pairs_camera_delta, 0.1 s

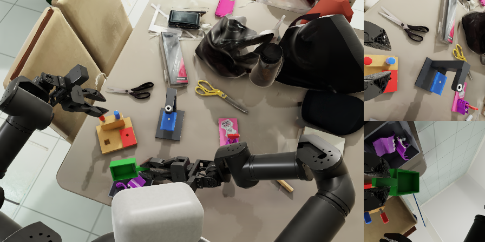R -131 161 1054, -93 -1 36, -14 -91 -39, 16. L -274 -55 1103, 57 16 81, 32 86 -39, 39. Camera 1164, 1 -42 -91

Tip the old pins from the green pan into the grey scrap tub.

R: position x=+3 y=-9 z=+7 rotation rx=+3.5 ry=+2.2 rz=-3.2 grip=-16 | L: position x=+0 y=+0 z=+0 rotation rx=+0.1 ry=+0.0 rz=+0.0 grip=+1
